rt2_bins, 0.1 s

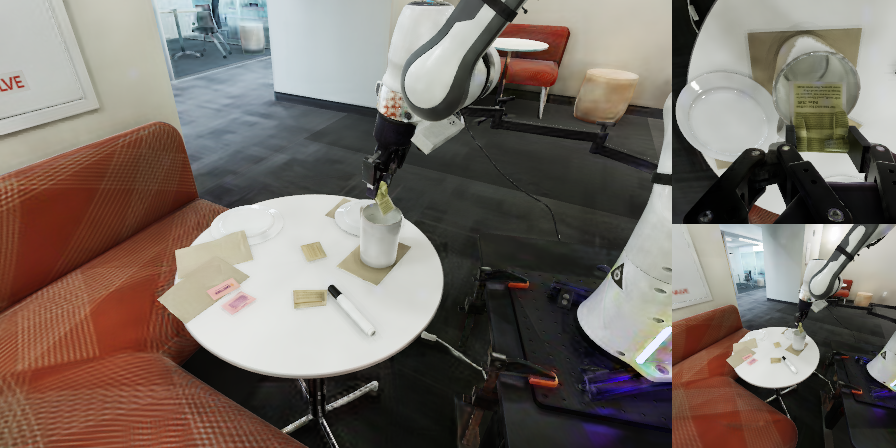R 430 -203 182, 16 -7 -99, 44 90 1, 43. Camera 375 496 566, 17 -81 -57, -98 -21 1

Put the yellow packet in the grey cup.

0 127 128 120 128 128 128 246
